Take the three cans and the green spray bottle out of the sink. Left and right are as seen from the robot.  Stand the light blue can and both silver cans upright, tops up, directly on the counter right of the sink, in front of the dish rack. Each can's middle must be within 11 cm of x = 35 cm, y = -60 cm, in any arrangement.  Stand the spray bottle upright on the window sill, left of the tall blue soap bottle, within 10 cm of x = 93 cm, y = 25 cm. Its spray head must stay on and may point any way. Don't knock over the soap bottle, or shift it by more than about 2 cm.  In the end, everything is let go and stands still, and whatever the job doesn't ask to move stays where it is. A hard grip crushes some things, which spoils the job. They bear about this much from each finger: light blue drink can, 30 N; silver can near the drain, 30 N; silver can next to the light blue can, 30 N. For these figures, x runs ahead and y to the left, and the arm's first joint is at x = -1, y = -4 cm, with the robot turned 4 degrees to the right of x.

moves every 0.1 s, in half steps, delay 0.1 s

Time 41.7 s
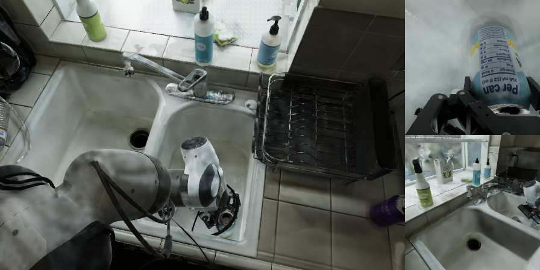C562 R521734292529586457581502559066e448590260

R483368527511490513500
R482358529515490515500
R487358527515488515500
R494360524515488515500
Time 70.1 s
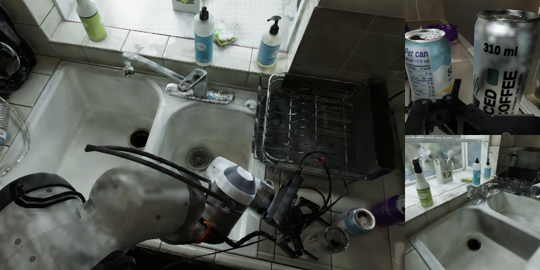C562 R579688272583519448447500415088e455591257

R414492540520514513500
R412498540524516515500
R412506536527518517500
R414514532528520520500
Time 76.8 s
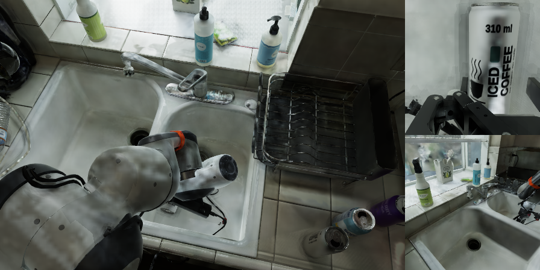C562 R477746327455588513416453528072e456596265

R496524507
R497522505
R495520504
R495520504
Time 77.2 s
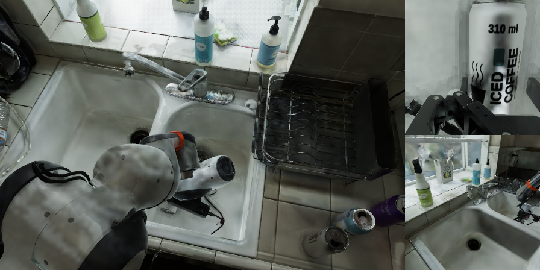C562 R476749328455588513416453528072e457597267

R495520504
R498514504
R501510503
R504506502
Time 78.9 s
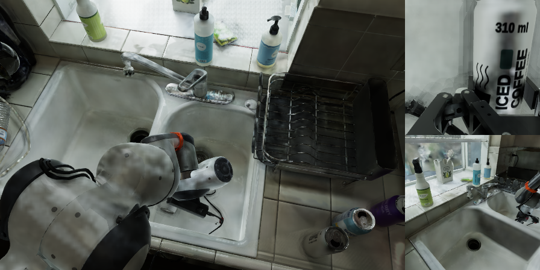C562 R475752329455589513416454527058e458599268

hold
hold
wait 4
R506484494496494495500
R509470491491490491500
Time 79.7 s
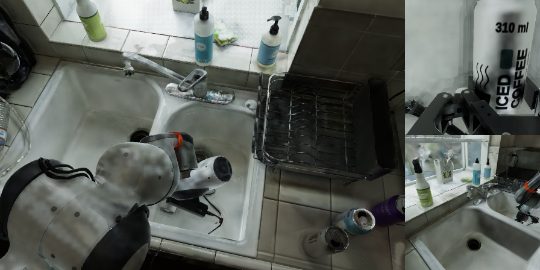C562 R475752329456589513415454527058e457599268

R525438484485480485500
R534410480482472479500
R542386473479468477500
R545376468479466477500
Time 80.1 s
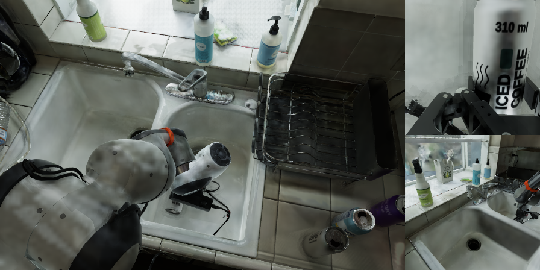C562 R480747327464593501409465520058e454596267

R546376462477466476500
R549382456477466476500
R551388453475466475500
R553392454474466477500
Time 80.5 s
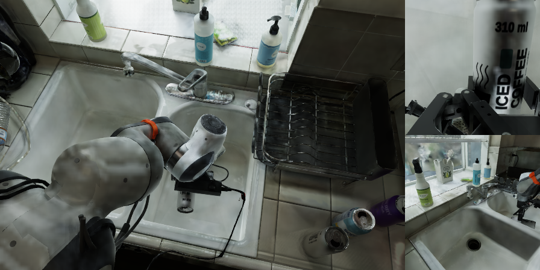C562 R489731324480597484402481505058e448590260

R534422464481476485500
R516452475488488493500
R503476479493496501500
R497488480495498502500
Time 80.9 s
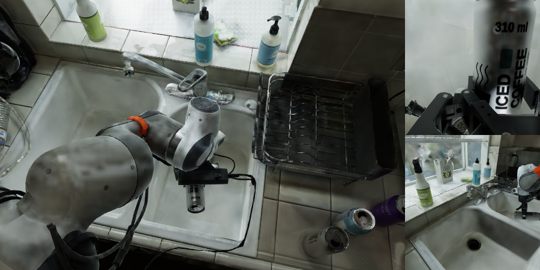C562 R494721321492597475401490495058e445587256

R496490482
R495490484
R496490486
R496490491
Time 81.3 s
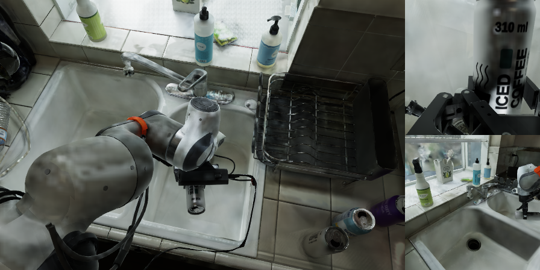C562 R494720319492596474401490494058e445587256

R498492495
R499494497
hold
hold
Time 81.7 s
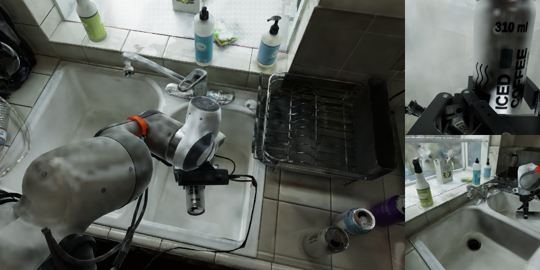C562 R494719319492596473401490495058e445587255

hold
hold
hold
hold
hold
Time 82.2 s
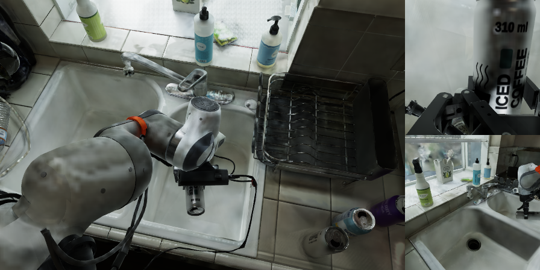C562 R494719318491596473401490495058e445586255

hold
hold
R515480494494494494500
R530460487486486488500
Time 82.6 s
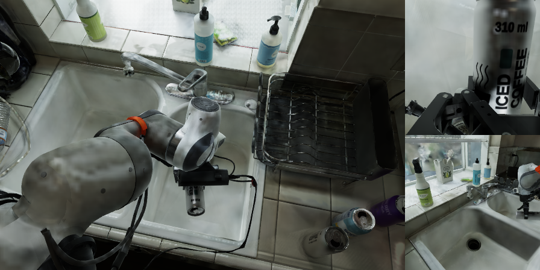C562 R494719318492596473401490494058e445586255

R546436479477478480500
R555418478473474474500
R560414478471474470500
R563416477470474467500
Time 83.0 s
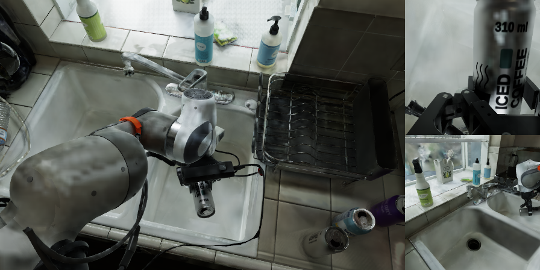C562 R501711314505592462402498481058e443585253

R564424478471476466500
R567430478471476466500
R567436478471476466500
R569438479471474466500
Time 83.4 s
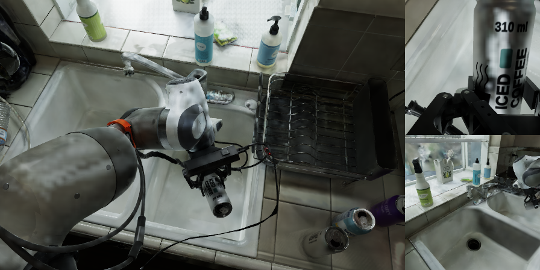C562 R511699309527583451407510465058e441584251

R571440479470474467500
R571442479470474467500
R573446479469474469500
R573450479468474471500
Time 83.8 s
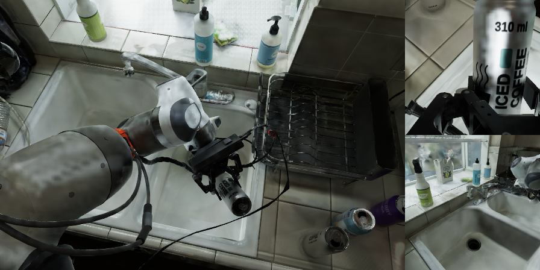C562 R522690306548568445416518448058e441584251

R573456476467472473500
R574464474466472475500
R575472475464470474500
R576478473464470474500
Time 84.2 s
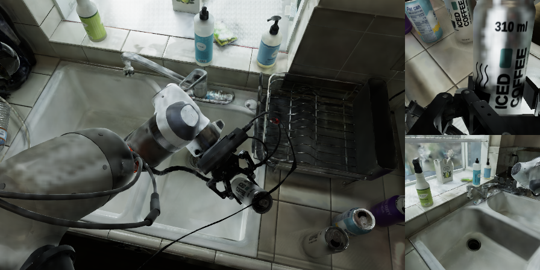C562 R534682301566550444428520433058e441584251

R578488474462472474500
R580498475462472474500
R581510476462472474500
R583518477463472475500
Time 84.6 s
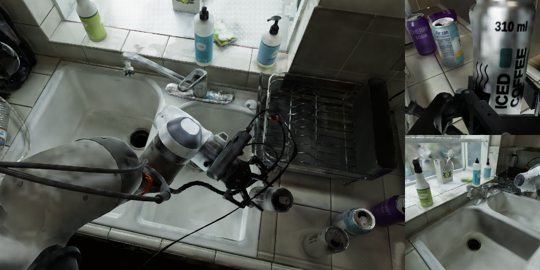C562 R546679297580530448443514419058e442585252

R577530481468474475500
R568538485473478478500
R556542490480482482500
R538536498488488489500
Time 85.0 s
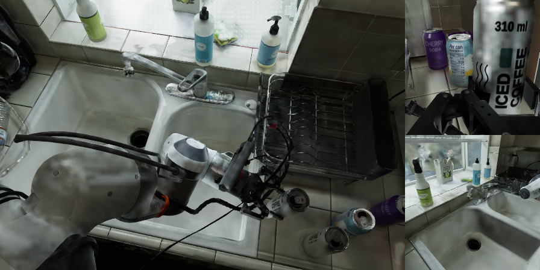C562 R557680293589511456456504410058e445587256

R527536501493492492500
R520534504497494494500
R519534503497494494500
R518534501498496495500
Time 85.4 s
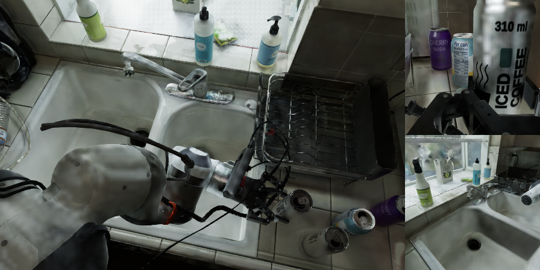C562 R561684292592505460460500408058e447590260

R516534500498496495500
R516532500498496495500
R516530500499496493500
R516528500499496493500
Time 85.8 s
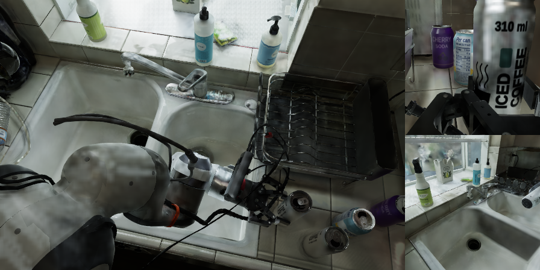C562 R562687292593502463463499407058e448592263

R513524501
R511518501
R508514502
R508510502
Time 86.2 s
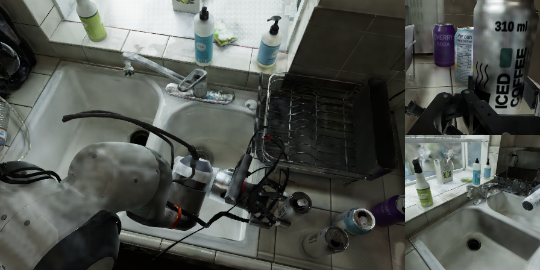C562 R563689291593501464464498407058e449593265

R508508502
R508508502
R507508504
R504506505
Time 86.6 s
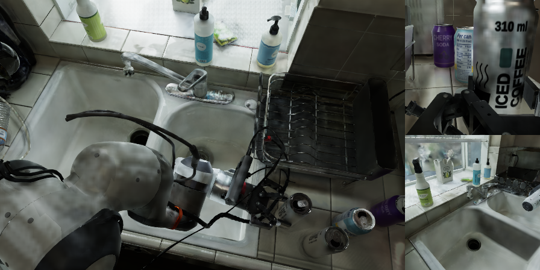C562 R563690291593500464464499407058e450594266

R502504505
hold
hold
hold
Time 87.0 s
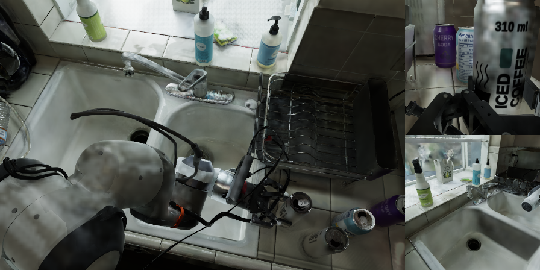C562 R564690292593499464464500407058e450595267

hold
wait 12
R497500496501502503530
R497500496501502503530
R499500497501502503528
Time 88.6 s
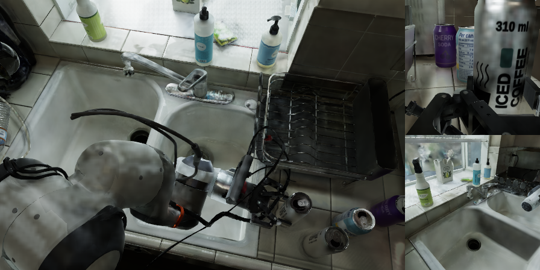C562 R564691292593499464464500407065e450595267

R498498499501500503518
R500498500499500502508
hold
hold
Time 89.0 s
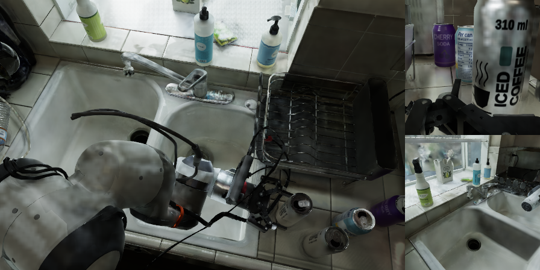C562 R564691292593499464464500407088e450595266

hold
hold
hold
hold
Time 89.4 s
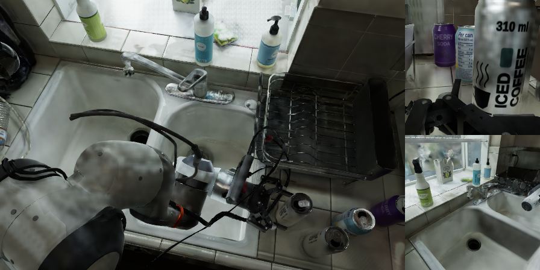C562 R564690292593500464464499407088e450594266

hold
R480498507
R462496516
R441486525
R425472529
R420448529
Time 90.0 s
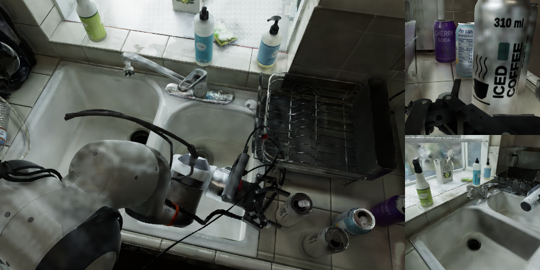C562 R559691294593502464464499407088e449593265

R422430526
R432404520
R442386514
R461410504
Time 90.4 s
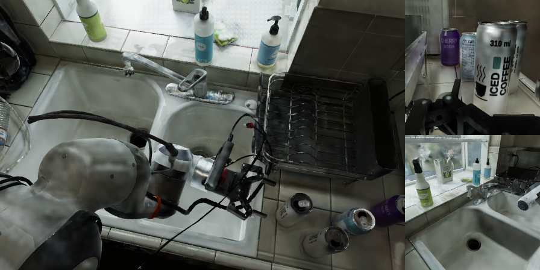C562 R549682299593501464464499407088e444589260

R474440497
R486472492
R490490492
R493496496
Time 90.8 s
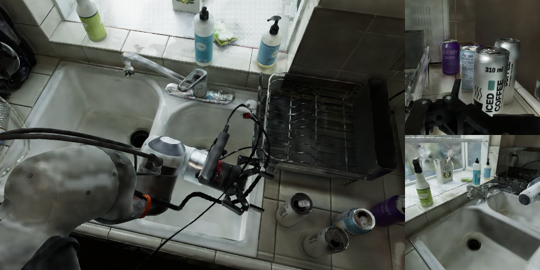C562 R546673299593502464464500407088e441585253

R494496499498502495500
R496494503
R497496505
R500500504
